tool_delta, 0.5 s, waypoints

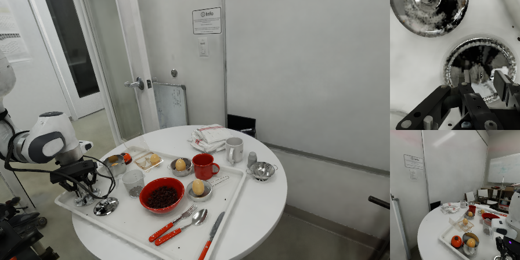R -491 564 633, 0 100 0, -90 0 -44, 31. Camera 598, -4 46 89, 100 9 0

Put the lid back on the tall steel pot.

R500500500499501500469
